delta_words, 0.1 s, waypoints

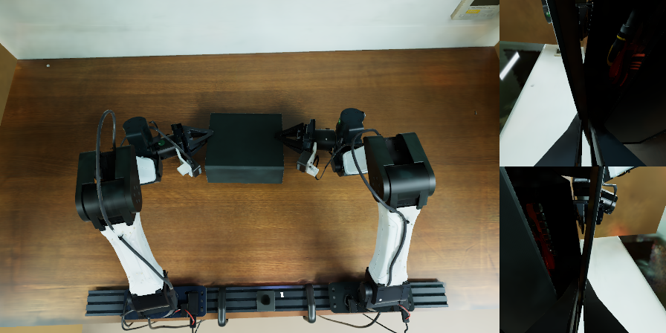R 72 814 387, -99 5 10, -3 -99 14, 6. L -120 815 395, 93 8 35, -4 99 -13, 9. Camera 914, -1 94 35, 100 1 0

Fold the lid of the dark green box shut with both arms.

R down 3 near 7 tipnear 1 close 1 L left 4 down 6 near 9 tipnear 1 close 1
